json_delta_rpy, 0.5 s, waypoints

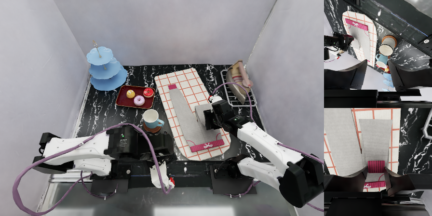R 236 -218 81, 57 8 -81, 20 -98 5, 53. L 55 54 238, 10 -39 -92, -35 85 -39, 69. Camera -124 33 850, 51 2 -86, 0 -100 -3

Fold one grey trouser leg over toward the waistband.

{"right": {"position": {"x": 4.4, "y": 11.7, "z": -12.7}, "rotation": {"roll": 3.0, "pitch": -3.3, "yaw": 0.7}, "grip": 0.46}, "left": {"position": {"x": 0.0, "y": -0.2, "z": -0.1}, "grip": 0.77}}
